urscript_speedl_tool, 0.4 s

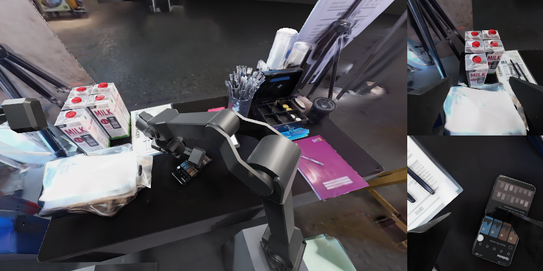R -80 492 314, 12 94 33, 91 3 -42, 85. L -416 239 252, -15 62 77, 98 1 19, 86. Camera 535, 0 77 64, 100 0 0

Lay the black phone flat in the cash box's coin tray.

speedl(in_tool([-0.019, 0.082, -0.025, -0.30, 0.06, 0.52]), a=5) # right
rq_move(1) # right
speedl(in_tool([0.000, 0.000, 0.000, 0.00, 0.00, 0.00]), a=5) # left
rq_move(0) # left
